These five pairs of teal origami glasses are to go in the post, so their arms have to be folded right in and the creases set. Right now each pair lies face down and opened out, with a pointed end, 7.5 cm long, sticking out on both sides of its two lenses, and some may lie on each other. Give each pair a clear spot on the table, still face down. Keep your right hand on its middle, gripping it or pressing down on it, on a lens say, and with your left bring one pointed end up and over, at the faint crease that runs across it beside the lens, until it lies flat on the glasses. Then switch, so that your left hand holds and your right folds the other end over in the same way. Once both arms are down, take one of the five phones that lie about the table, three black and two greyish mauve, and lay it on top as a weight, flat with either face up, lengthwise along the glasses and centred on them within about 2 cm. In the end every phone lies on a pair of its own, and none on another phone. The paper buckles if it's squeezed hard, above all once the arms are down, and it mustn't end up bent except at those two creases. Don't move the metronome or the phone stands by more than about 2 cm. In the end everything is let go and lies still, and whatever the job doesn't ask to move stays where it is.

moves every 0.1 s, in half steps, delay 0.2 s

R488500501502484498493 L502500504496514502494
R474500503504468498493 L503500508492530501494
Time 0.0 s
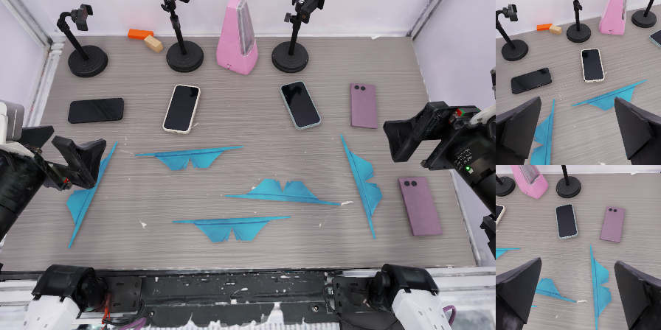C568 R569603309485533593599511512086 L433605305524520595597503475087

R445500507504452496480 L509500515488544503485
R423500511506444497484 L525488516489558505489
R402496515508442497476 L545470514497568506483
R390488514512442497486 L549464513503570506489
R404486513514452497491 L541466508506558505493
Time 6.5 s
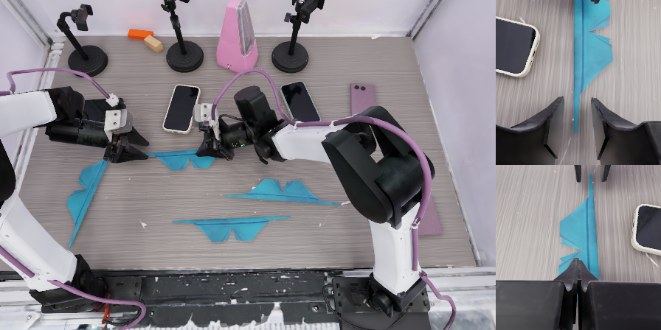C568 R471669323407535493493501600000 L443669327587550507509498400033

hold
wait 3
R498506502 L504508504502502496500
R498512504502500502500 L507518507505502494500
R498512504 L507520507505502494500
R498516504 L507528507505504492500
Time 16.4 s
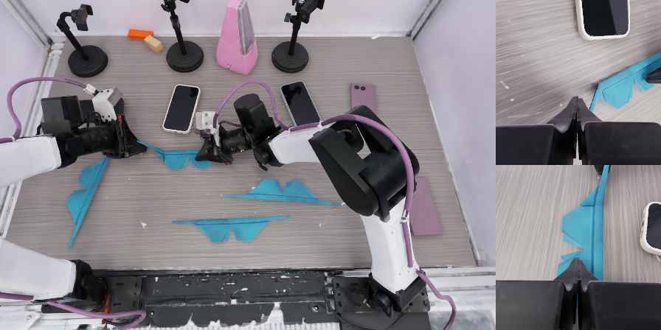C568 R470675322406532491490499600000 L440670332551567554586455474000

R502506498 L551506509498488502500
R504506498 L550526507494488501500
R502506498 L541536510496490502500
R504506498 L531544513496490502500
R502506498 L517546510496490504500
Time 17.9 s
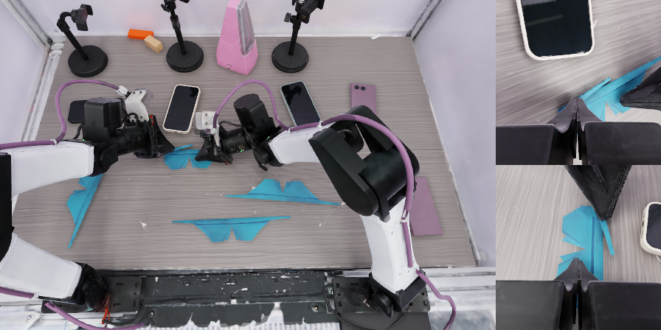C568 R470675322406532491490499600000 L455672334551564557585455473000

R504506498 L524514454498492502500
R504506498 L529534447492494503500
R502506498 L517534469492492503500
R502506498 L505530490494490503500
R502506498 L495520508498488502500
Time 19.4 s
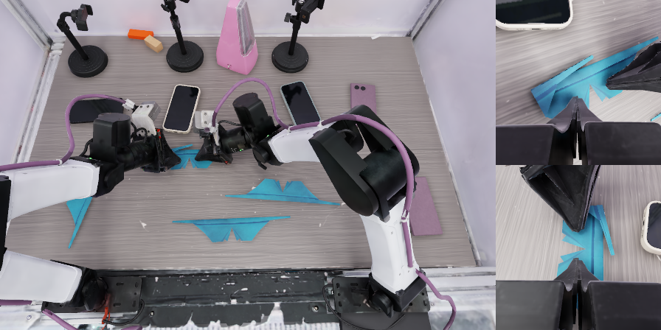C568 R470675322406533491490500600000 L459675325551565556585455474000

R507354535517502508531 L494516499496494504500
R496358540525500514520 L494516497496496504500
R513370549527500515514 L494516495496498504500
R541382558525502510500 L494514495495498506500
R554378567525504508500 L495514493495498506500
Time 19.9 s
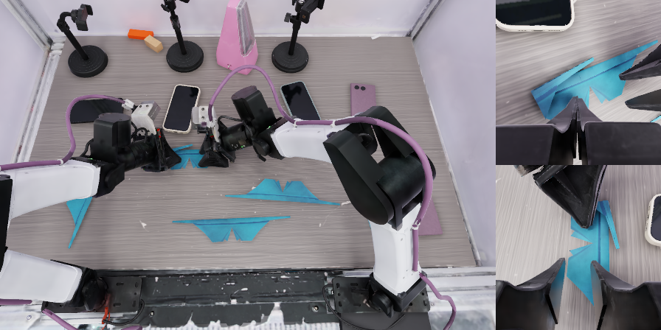C568 R474672320410542489491507599031 L460675326551565557586454476000

R532368567531502517500 L493514493495498506500
R503366557534498521500 L493514491495498506500
R495386550532496519500 L493514491495498506500
R499402548531496517500 L493514491494498503500
R507406555531498515500 L493514491494500503500
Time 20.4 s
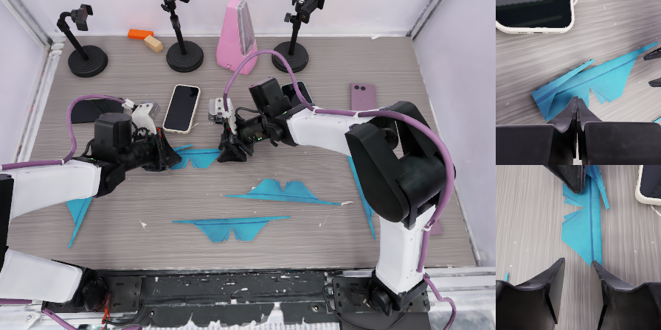C568 R485672323414550490496513599031 L460675326550565557586455476000

R504408559531498517500 L493514491494500503500
R504408565533500517500 L493516489494500503500
R492404564534500521500 L493514489494500503500
R482410559534498521500 L493514489494500503500
R477414556534498523500 L493516489494500503500
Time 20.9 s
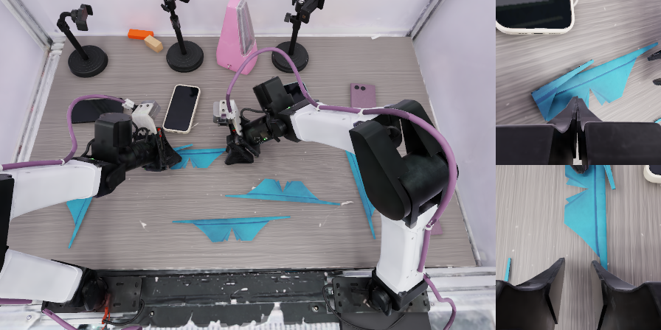C568 R490674323417555488496515599031 L460675326550565558586455476000

R475418556532498523500 L493516489494500503500
R475422556532498525500 L493514489494500503500
R475426556532498525500 L493514489494500503500
R475428556532498523500 L493514489494500503500
R475428556530498523500 L493514489494500503500
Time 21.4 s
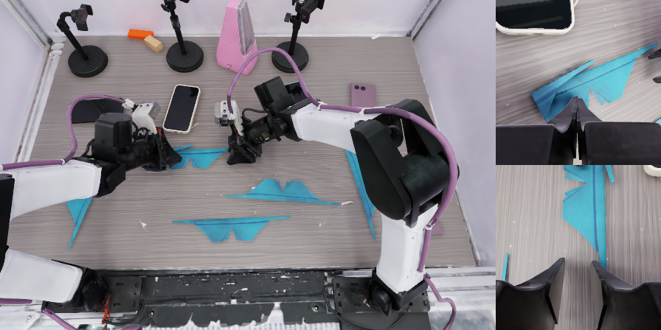C568 R491674323418555489496514599031 L460675326550565558586455476000

R475426556530498525500 L493514489494500503500
R473424556530498525500 L493514489494500503500
R473422556532498525500 L493514489494500503500
R473420556532498525500 L493514489494500503500
R473422554530498525500 L493514489494500503500
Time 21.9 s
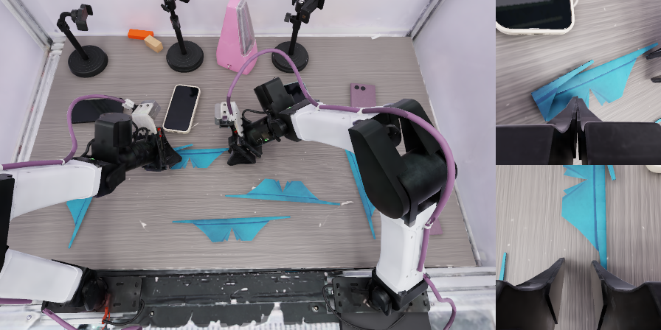C568 R491675323418556489496514599031 L460675326550565558586455476000

R474426546528498523500 L493514489494500503500
R477436532522498520500 L493514489494500503500
R482450518517496516500 L493514489494500503500
R487468509509498509500 L493514489494500503500
R494488503 L493514489494500503500
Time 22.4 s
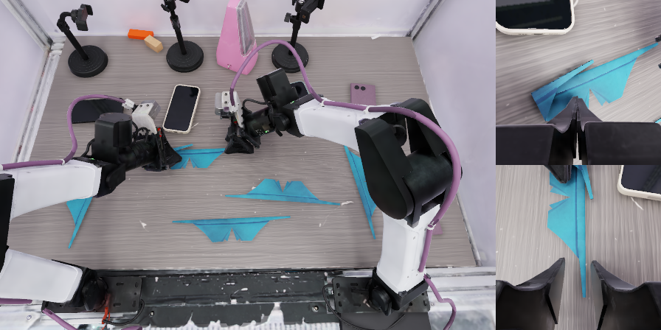C568 R488667330413549495495502600031 L460675326550565558586455476000

L493514489494500503500
R500508496 L493514489494500503500
R502508496 L493514489494500503500
R502508496 L493514489494500503500
R502508498 L493514489494500503500
R502508498 L493516489494500503500
R502506498 L493514489494500503500
R502506498 L493514489494500503500
R502506498 L493514489494500503500
R502506498 L493514489494500503500
R502524500501500494500 L493514489494500503500
R502540500503500490500 L493514489494500503500
R502546502503502488500 L493514489494500503500
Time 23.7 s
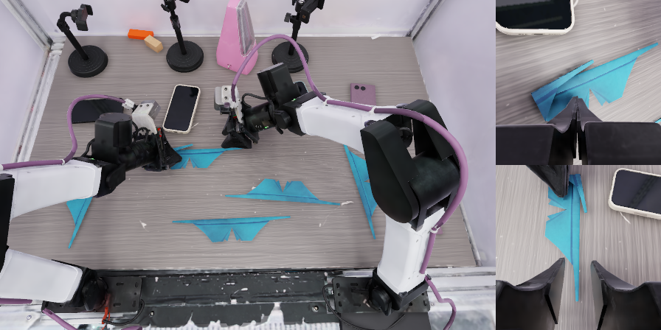C568 R487665331412547495494500600031 L460675326550565558586455476000

R504554504503502486500 L493514489494500503500
R504558500503502486500 L493514489494500503500
R502556498503500486500 L493514489494500503500
R500548496503500488500 L493514489494500503500
R499546494501498490500 L493514489494500503500
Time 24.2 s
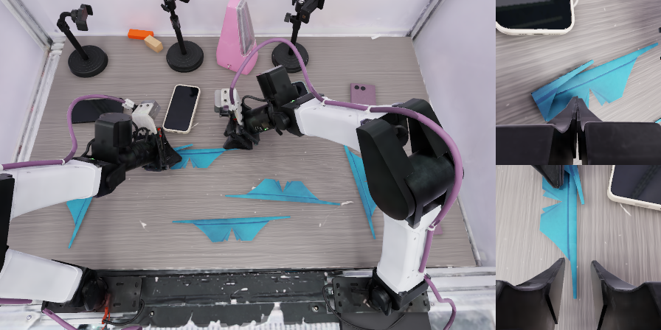C568 R489669332414551497496499600031 L460675326550565558586455476000

R499546492499498492500 L493514489494500503500
R501546490497498492500 L493514489494500503500
R501546490497498492500 L493514489494500503500
R499540492497498492500 L493514489494500503500
R499534492499498494500 L493514489494500503500
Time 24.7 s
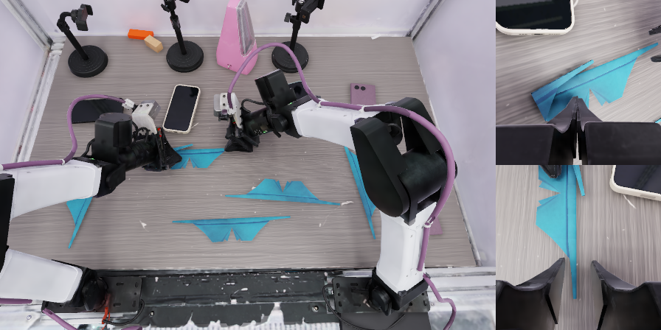C568 R489673332415553497496500600031 L460675326550565558586455476000

R499530492499498494500 L493516489494500503500
R499528492 L493514489494500503500
R499526492 L493514489494500503500
R499526492 L493514489494500503500
R499524492 L493514489494500503500
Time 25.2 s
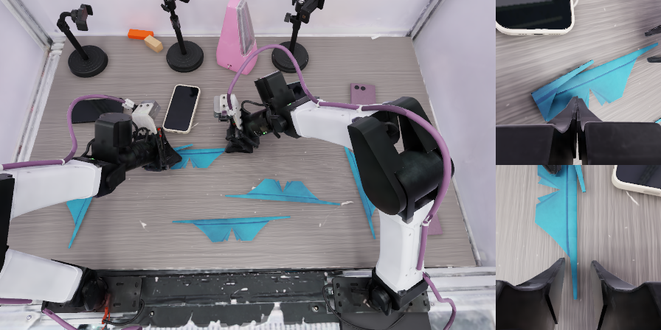C568 R489674332416554497496500600031 L460675326550565558586455476000

R499518494 L493514489494500503500
R500508498 L493514489494500503500
R502506498 L491514489494500503500
R502506498 L493514489494500503500
R502506498 L493514489494500503500
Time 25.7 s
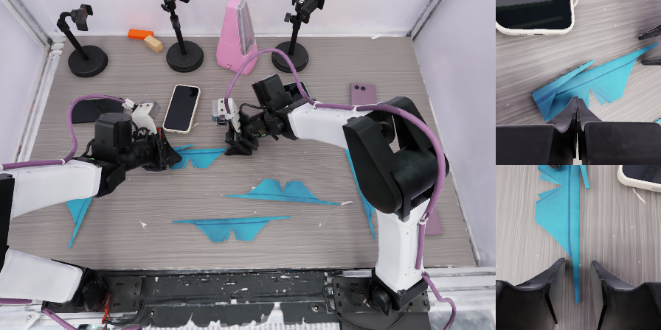C568 R489676331417555496495500600031 L460675326550565558586455476000

R502506498 L493514489494500503500
R502506498 L493514489494500503500
R502506498 L493514489494500503500
R502506498 L493514489494500503500
R502506498 L493514489494500503500
R502506498 L493514489494500503500
R502506498 L493514489494500503500
R502508498498500498474 L493514489494500503500
R502510498498500498474 L493514489494500503500
R503510494496500498482 L493514489494500503500
R505510492 L493514487494500503500
R502498498498500484500 L493514487494500503500
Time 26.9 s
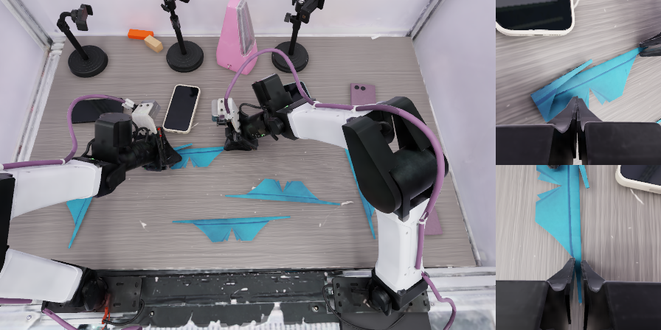C568 R488676331417555496495499600008 L460675327550564558586455476000

R500486502499500470500 L493514487494500503500
R500482502498500456500 L493514487494500503500
R500480502499500448500 L493514487494500503500
R500482502501500446500 L493516487492500503500
R500482500501500448500 L493514487492500503500
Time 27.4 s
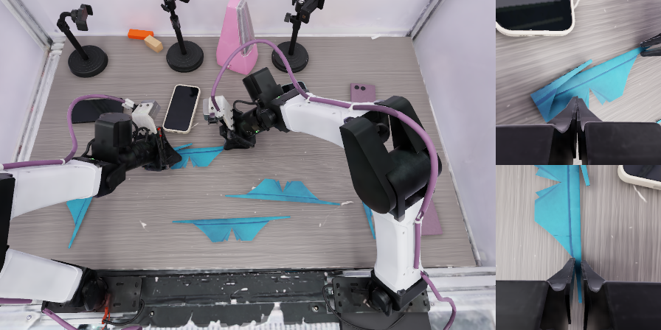C568 R488675332428569495494502600008 L460675327550564558586455476000

R500482500501500448500 L493516485492500503500
R500482500501498450500 L493516485492500503500
R498484498501498452500 L493516485492500503500
R496486496502498456500 L493516485492500503500
R499488494503500470500 L493516485492500503500
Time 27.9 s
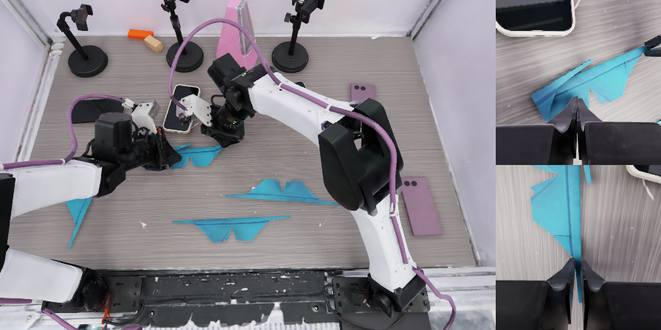C568 R487673332455589493493505600008 L460675327550564558586455476000

R503490494502500484500 L493516485492500503500
R503490494501502494528 L493514485492500503500
R502490496498502500528 L493514485492500503500
R500490496498502500523 L493514485492500503500
R498482500 L493514485492500503500
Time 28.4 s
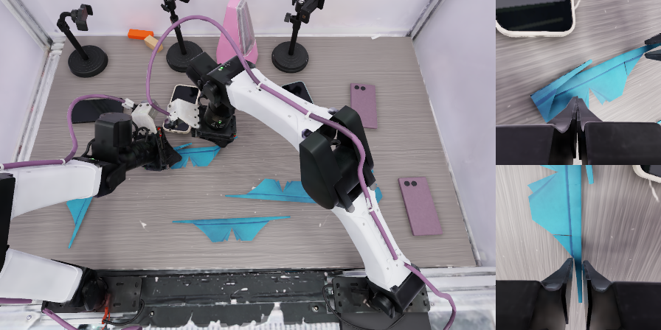C568 R487674332468595494492504600034 L460675327550564558586455476000

R510478499499510508500 L493514485494500503500
R524478500499518514500 L495512487494500503500
R540480500496524516500 L495512487494500503500
R544468504500526522500 L495512487494500503500
R550456519501534528500 L493512487494500503500
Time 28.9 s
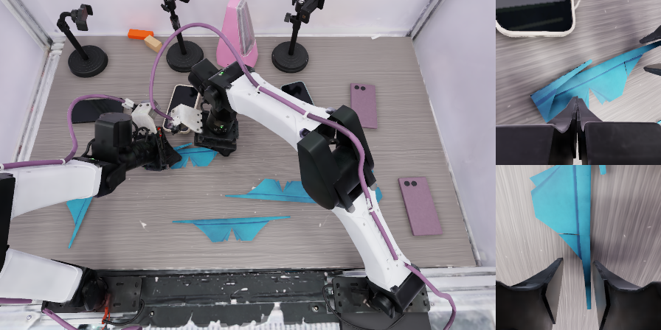C568 R490677328470595491496508600036 L460675327550564558586455476000

R554460519501536528500 L495512489494500503500
R546464519501536528500 L495512487494500503500
R522466518504524524500 L495512489494500503500
R510468519505530527500 L495512489494500503500
R508470519505536531500 L495512489494500503500
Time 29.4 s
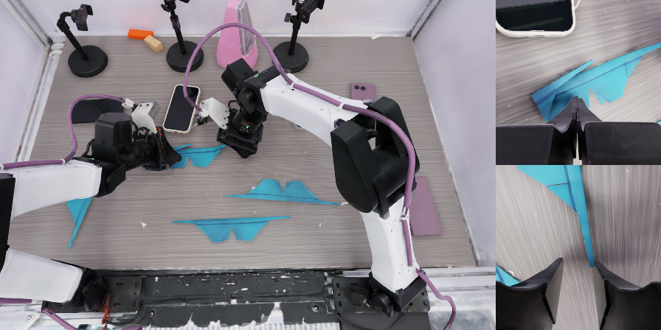C568 R502675329462593496516510598036 L460675327550564558586455476000

R509472515503532526500 L495512487494500503500
R502464524503536528500 L495512487494500503500
R492460539505542533500 L495512487494500503500
R489466529503548534482 L495512487494500503500
R490468523503552534482 L495512489494500503500
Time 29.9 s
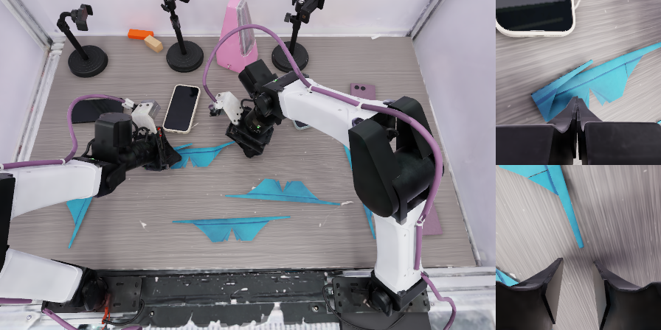C568 R504676330455589504533513593036 L460675327550564558586455476000

R486466523505554535469 L495512487494500503500
R483462527505556537481 L495512489494500503500
R481464528507556537490 L495512487494500503500
R483464533507558537500 L495512487494500503500
R485464535507558535500 L495512487494500503500
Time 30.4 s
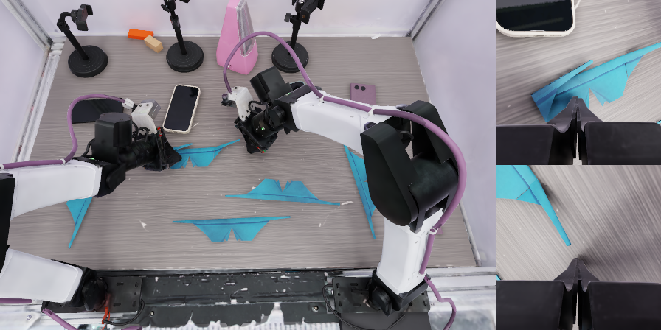C568 R504677330448584515558522578000 L460675327550564558586455476000

R486464537509560533500 L495512487494500503500
R487466535509560531500 L495512487494502503500
R489468533509560531500 L495512489494500503500
R491470533507560531500 L495512487494500503500
R489472529507560531500 L495512489494500503500
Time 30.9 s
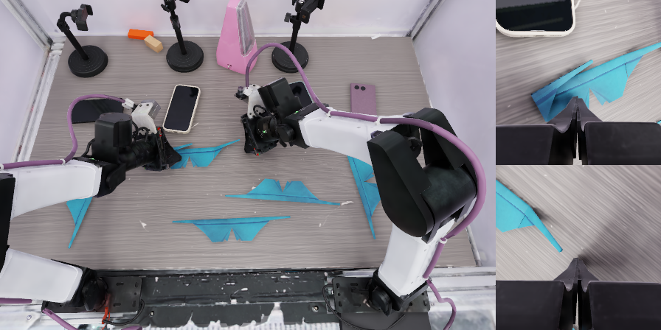C568 R502677331445577532577532555000 L460675327550564558586455476000

R490472525510544523500 L495512487494500503500
R492472519510528517500 L495512487494500503500
R494472518511516511500 L495512489494500503500
R496472516511510509500 L495512487494500503500
R497472514511506509500 L495512487494500503500
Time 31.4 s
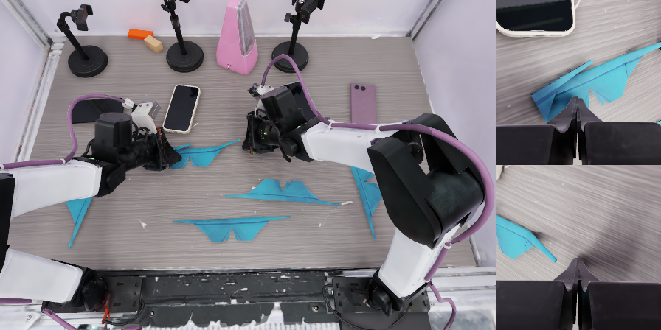C568 R501676333448573544585540535000 L460675327550564558586455476000

R497474512511504507500 L495512489494500503500
R497474510511502507500 L495512487494500503500
R497474510510500505500 L495512487494500503500
R495480508508500505500 L495512487494500503500
R497492506 L495512487494500503500
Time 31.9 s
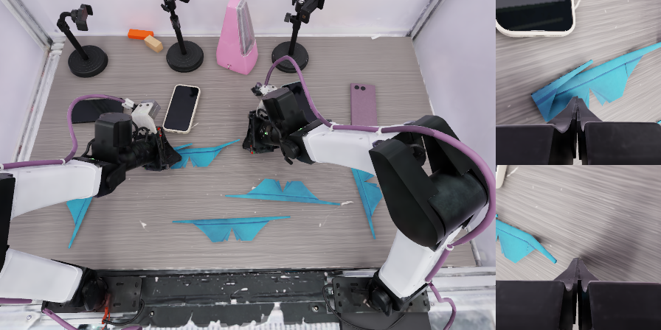C568 R501674334447570547585541534000 L460675327550564558586455476000

L495512487494500503500
R502508496 L495512487494500503500
R502508496 L495512489494500503500
R502508496 L495512487494500503500
R502506496 L495512489494500503500
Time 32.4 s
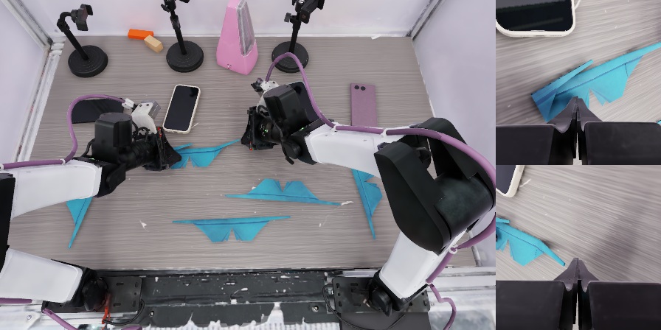C568 R500672335446568549584542535000 L460675327550564558586455476000

R502506496 L495512489494500503500
R502506496 L495512487494500503500
R502506496 L495512487494500503500
R502506498 L495512487494502503500
R502506498 L495512489494500503500
R488512503496500498500 L495512487494500503500
R475520508494500495500 L495512487494500503500
R467498509 L495512489494500503500
R461470512498500498500 L495512489494500503500
R458448514 L495512487494500503500
R456442518504504502500 L495512489494500503500
R449464509 L495512487494500503500
R442488502500504500500 L495512487494500503500
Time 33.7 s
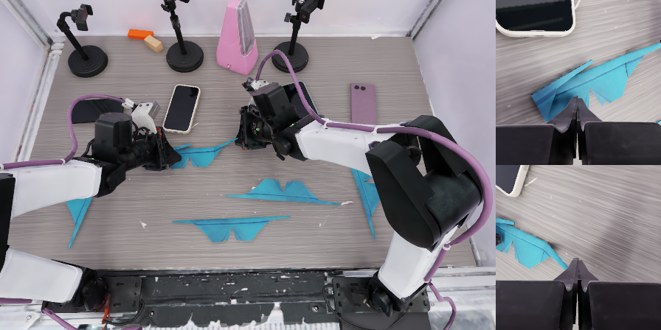C568 R495671335447570547585540535000 L460675327550564558586455476000

R436502498 L495512489494500503500
R434512500 L495512487494500503500
R436518502 L495512489494500503500
R439516504500504500500 L495512487494500503500
R443514513 L495512487494500503500
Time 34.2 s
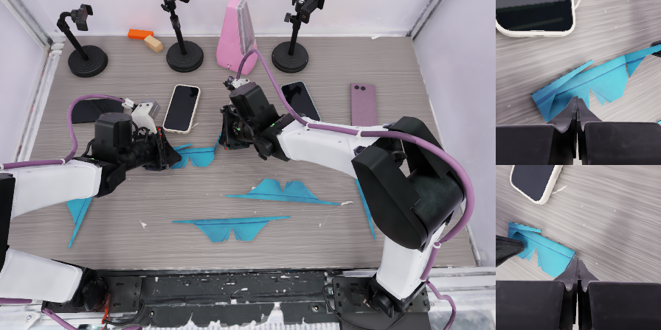C568 R484671333447571547585540535000 L460675327550564558586455476000

R448516517504504504500 L495512489494500503500
R460520516504502504500 L495512487494500503500
R473524513 L495512487494500503500
R481522510504502502500 L495512489494500503500
R487528505 L495512489494500503500
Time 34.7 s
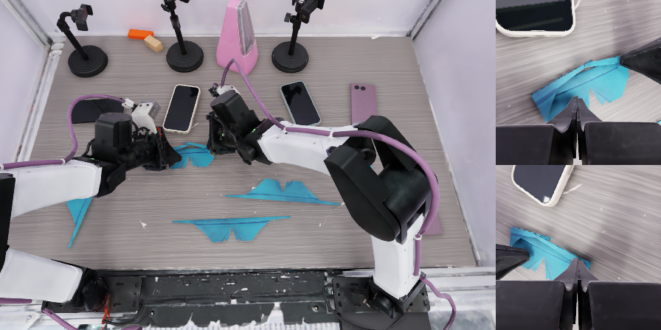C568 R477675333447571547585540535000 L460675327550564558586455476000

R494536501500502498500 L495512487494500503500
R498544498 L495512489494502503500
R498514500500502500500 L495512489494500503500
R496484502504502502500 L495512489494500503500
R494454503505502507500 L495512489494500503500
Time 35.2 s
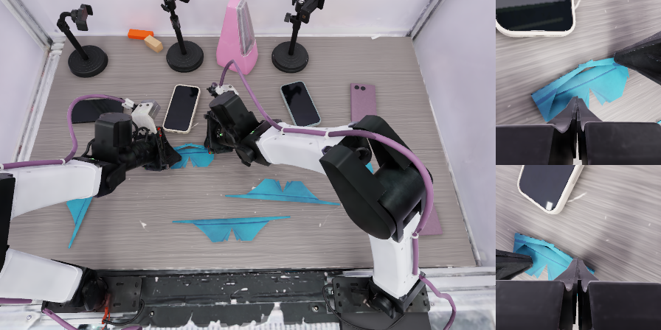C568 R475675334446568549584541536000 L460675327550564558586455476000

R494452503507502507500 L495512487494502503500
R511424489502502502500 L501486510504502498500
R529398473496500496500 L509460531516504496500
R537406465496500496500 L511448533518504496500
R535426467 L513440533521504494500
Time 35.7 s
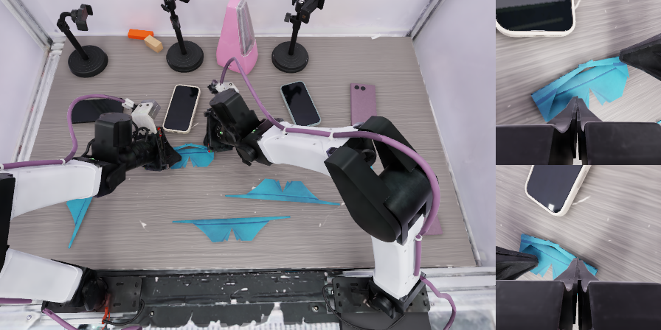C568 R477669333446568549584542535000 L460675327550564558586455476000

R531460473 L511434533523504494500
R531494475494500495500 L511430535525504494500
R526502478495502493500 L512426537527504493500
R522492484 L514420542529504491500
R517476490 L516416546533504489500
